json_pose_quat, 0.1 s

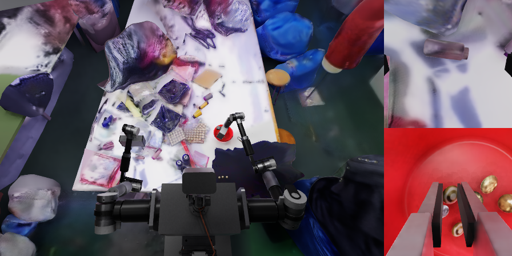R 622 -189 35, 9 16 -98, 87 -50 0, 10. L 465 429 132, 1 3 -100, 0 -100 -3, 82. Camera -114 12 1415, 50 1 -87, 0 -100 -2
{"right": {"position": [0.622, -0.189, 0.035], "rotation": [0.044, -0.862, -0.498, -0.080], "gripper": 0.010}, "left": {"position": [0.465, 0.429, 0.132], "rotation": [0.014, -1.000, -0.001, -0.003], "gripper": 0.082}}

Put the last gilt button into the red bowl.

{"right": {"position": [0.621, -0.189, 0.030], "rotation": [0.044, -0.861, -0.500, -0.078], "gripper": 0.000}, "left": {"rotation": [0.014, -1.000, -0.001, -0.002]}}
